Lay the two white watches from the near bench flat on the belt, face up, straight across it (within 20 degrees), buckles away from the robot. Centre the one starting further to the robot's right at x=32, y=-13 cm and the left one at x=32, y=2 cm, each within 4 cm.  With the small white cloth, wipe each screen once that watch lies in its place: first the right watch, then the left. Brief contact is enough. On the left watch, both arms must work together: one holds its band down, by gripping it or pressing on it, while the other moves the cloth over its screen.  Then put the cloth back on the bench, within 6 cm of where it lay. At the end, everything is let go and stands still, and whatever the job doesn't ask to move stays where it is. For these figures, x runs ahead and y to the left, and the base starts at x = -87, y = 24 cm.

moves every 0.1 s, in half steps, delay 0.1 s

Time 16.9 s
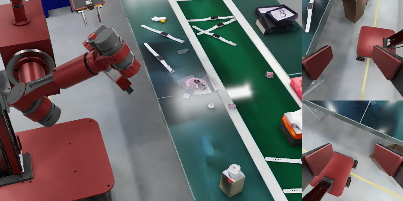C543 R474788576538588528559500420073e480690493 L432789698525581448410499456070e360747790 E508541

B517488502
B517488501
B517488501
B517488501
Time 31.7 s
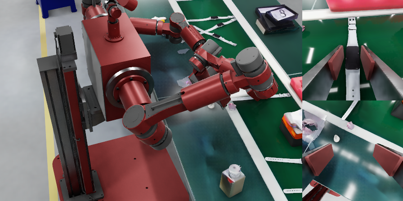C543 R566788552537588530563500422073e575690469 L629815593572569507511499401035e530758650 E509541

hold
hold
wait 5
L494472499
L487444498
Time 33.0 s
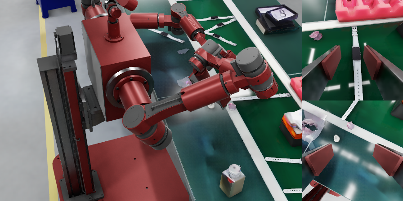C543 R566788552537588530563500422073e575690469 L621802596572569505507499400040e531750661 E509541

L427492600502516505500
L424496601502516505500e476484640
L424498601502516505500e467484636
L426498602502516505500
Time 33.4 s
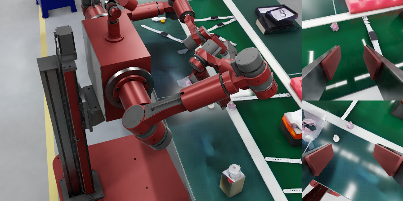C543 R565788552537588530562500422073e575690469 L605800615569572496494500400040e528747690 E509541

L429498601502514505500
L424498598502514505500
L424500598502516505500
L422500597500516504500e416486617
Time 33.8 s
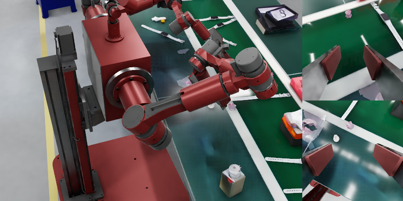C543 R565788552537588530562500422073e575690469 L591800633566575490484502401040e519747713 E509541

R502514523492500507495 L422498597500516504500e407480612
R502526548486498515495 L423496600502516505500
R502536562482498522495 L424498598501514507500
R504538567481498524495 L424500598501514507500
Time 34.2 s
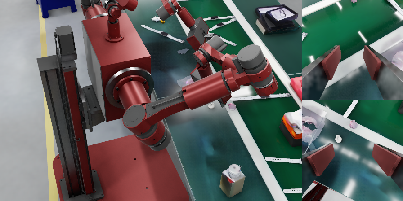C543 R566791558530592524563500422068e577694477 L572800655560578482469502405040e497745739 E509541

R502538566481498524495 L425498596500516504500
R502540568481498524495 L422498597500514504500
R502546564482498522495 L422498597502514505500e359484557
R502552559483498521495 L420498596502514505500e357484544
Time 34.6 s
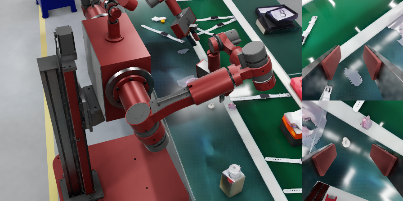C543 R568800572513599511565500424061e582704493 L556801675554581475456502410040e470745755 E509541

R498558535489500512495 L422496597499514506500
R496562512496500503495 L423498595499514506500
R497536501500500500495 L423498595500512504500
R498510499500500500495 L421498594500514504500
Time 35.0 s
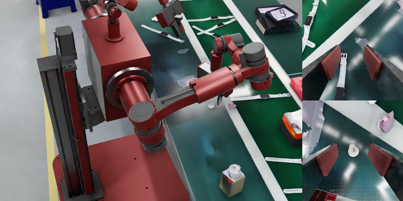C543 R568810579506600505565499424055e584714504 L540801693547583470446501416040e444745761 E509541

R500500500500500500495 L428512584500512504500
R500500500500500500495 L432526580498506504500
R500500500500500500495 L451534556
R500500500500500500495 L466536541
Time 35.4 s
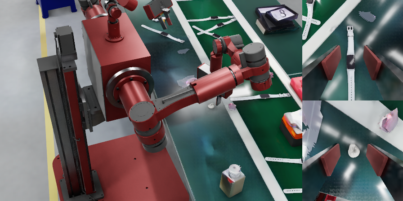C543 R568812579506600505565499424047e585714504 L524803713542584467438500421040e420751760 E509541

R500500500500500500495 L483522520
R500500500500500500495 L495506504
R500500500500500500495
hold
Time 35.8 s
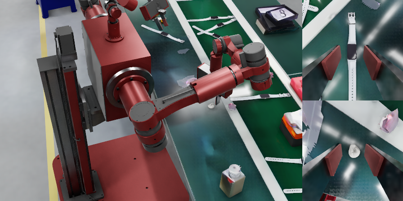C543 R568812579506600505565499424040e585715505 L520807717542584467439499421040e413753759 E509541

hold
hold
R499514497 L506516496
R497528492 L511534492
R497526492 L507534495
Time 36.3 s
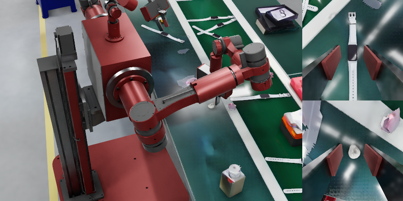C543 R567813579506600505565500424039e585715505 L521809716543584467439499421040e414753759 E509541

R499518497 L505526496
R500516500 L501522498
R500516500 L500522500
R500508500 L500512500
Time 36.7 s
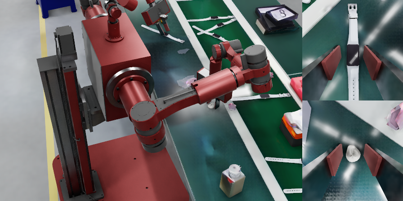C543 R567818578506600505565500424039e586717505 L522815716542584467439499421040e415753759 E509541

hold
R498500499500500500495 L500500500500498500460
R498500499500500500495 L500500500500498500460
R500500500500500500495 L500500500502500501478
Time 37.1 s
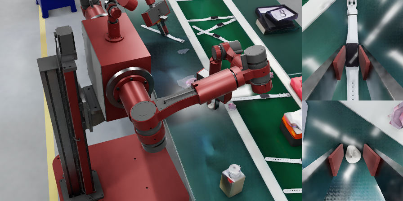C543 R567818578506600505565500424036e586718505 L522816716542584467440499420022e415753759 E509541

R500500500500500500495 L500500500500500500478
R500500500500500500495 L500500500500500500478
R500500500500500500495
R500500500500500500495
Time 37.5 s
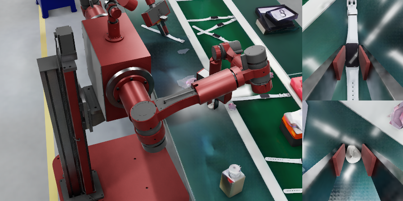C543 R567818578506600505565500424028e586718505 L522816716542584467440499420023e415753759 E509541

R500500500500500500495
R500500500500500500495
R500500500500500500495
R500500500500500500495
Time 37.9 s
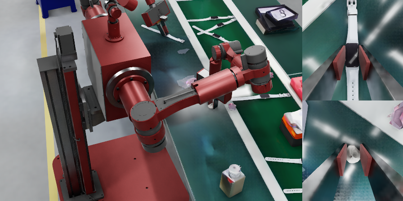C543 R567818578506600505565500424022e586718505 L522816716542584467440499420023e415753759 E509541

R500500500500500500495
R500500500500500500495
R500500500500500500495
R500498500500500500495
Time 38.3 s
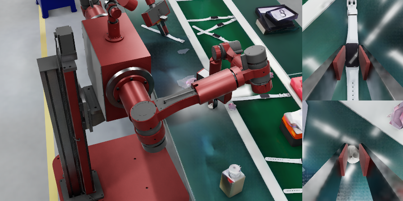C543 R567818578506600505565500424019e586718505 L522816716542584467440499420023e415753759 E509541

R500498500500500500507
hold
hold
hold
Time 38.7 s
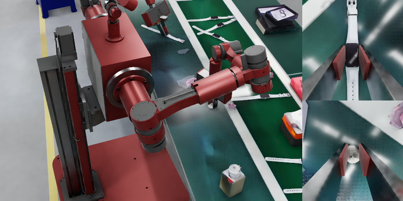C543 R567818578506600505565500424019e586717505 L522816716542584467440499420023e416753760 E509541

R500472500 L500470500
R502444501 L501440498
R526432502504496497500 L522426484500496500490
R546432501508494493500 L541422469500490500490
R573458502515490488500 L569450444501480498490
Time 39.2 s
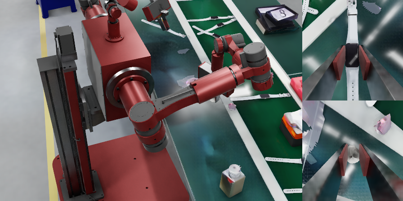C543 R569809579507600506567500426019e585713503 L523807714542585468441498419023e418751760 E509541

R593486503519486485500 L591480423501472498490
R601500500520486483500 L596494414501472498490
R598502501520486483500 L597498413503472499490
R596502502519486485500 L596500414503474499490e658442469
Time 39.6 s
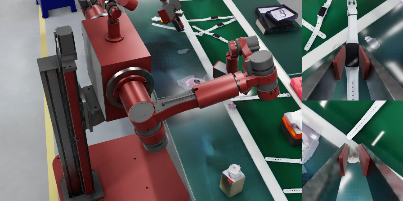C543 R589804580517596522575501434019e587712489 L543799698549584478463498407022e446743760 E509541

R598502501519486485500 L598500413503474499490e661438450
R597502500519486485500 L600498414503472499490
R596502502519488485500 L599500412503472499490
R574502500514492489500 L597500412502474501490
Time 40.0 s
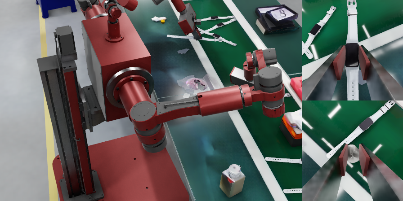C543 R610804580525589537583501444019e590718477 L564799680553584490485498401022e479733749 E509541

R555502499511492492500 L597500412500472500490
R528502498506496496500 L596502410501472498490
R508500497 L596502410502472501490e609458367
L594500413502472501490e593460359
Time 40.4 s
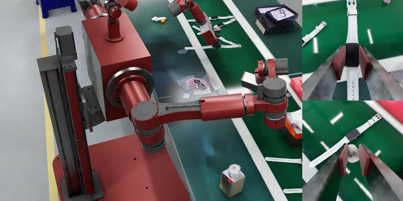C543 R620805579528585544585500447019e591723471 L582799664554584501505498400022e504727730 E509541

L597496411503470499490
L595502411500470500490
L589504413500472500490
L570522426502482501490
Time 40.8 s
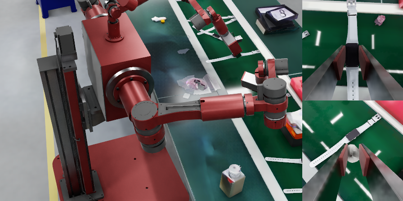C543 R620805579528585544585500447019e591723471 L606799644552584515530498405022e523723696 E509541

L555540441500490500490
L541550458
L529550470
L513530484
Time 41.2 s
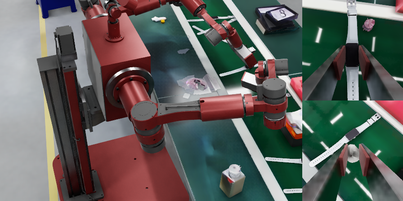C543 R620805579528585544585500447019e591723471 L617807633550584519537498407022e530730676 E509541

L503510495
hold
hold
L502514501
L504530502
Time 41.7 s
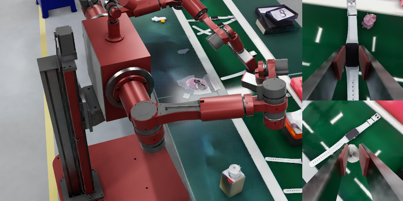C543 R620805579528585544585500447019e591723470 L618811632550585519537499407022e531733674 E509541

L504530502
L502522501
L500512500
L500504500
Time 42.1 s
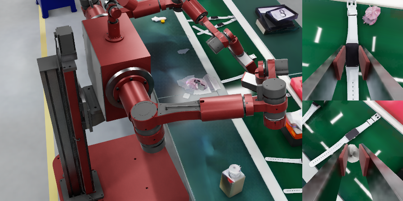C543 R620805579528585544585500447019e591723470 L619815632550585519537499407022e531736674 E509541

L500500500500500500518
L500500500500500500518
L500500500500500500509
hold
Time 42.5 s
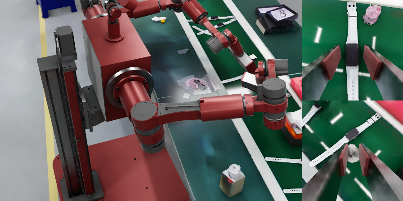C543 R620805579528585544585500447019e591723471 L619816632550585519537499407040e531735674 E509541

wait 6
R514510521 L492478498
R529518540 L485454495
R533522550 L469464486502516492490
R536524557500502500500 L453482478502532483490
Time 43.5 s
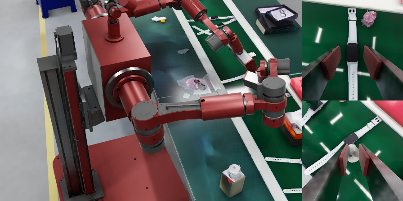C543 R624807584528585544584500446018e591726476 L616811631552584518535498406037e531732676 E509541

R528522546 L446492477501538480486
R521522538 L440498477502540479488
R510522521 L440500476502540479486
R501524507 L438500473502542479489
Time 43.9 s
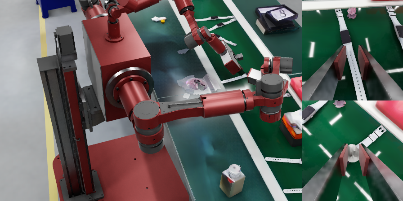C543 R630811592529585544584500446018e592731485 L606809626565576504511496401021e528729689 E509541

R495520502501502498500 L446500477501538480487
R491516500504502497500 L448506478502536483489
R489508499506500496500 L471518490501518489500
R488504496506500496500 L490532497
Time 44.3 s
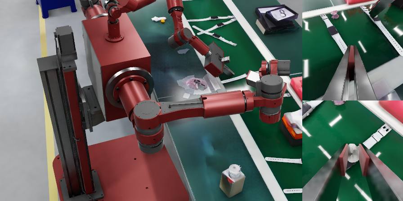C543 R630814594531584546583499445018e593732485 L593810620574565484480498402000e524735703 E509541

R486502497506498496500 L496530500
R484502496506498496500 L498522499
R491504495 L500510500
R496504498
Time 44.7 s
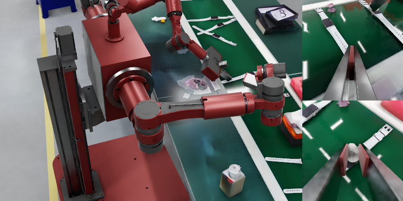C543 R627815594533580550584500445018e593732482 L592815620575564483479499402000e524740704 E509541

R497476501
R496452503
R486454529504486497500
R476464551510472494500
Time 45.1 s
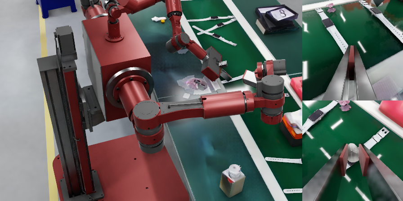C543 R626810595531580550585500448018e592730482 L592815620575564483479499402000e524741704 E509541

R466478568515464497500
R463488578515460497500
R468494567513468497500
R473496554511474496500
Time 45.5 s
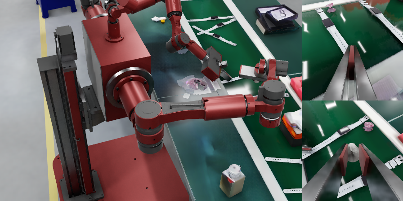C543 R620805607520575563595499470018e593736484 L592815620575564483479499402000e524741704 E509541

R486498529507486499500
R496500507
hold
hold
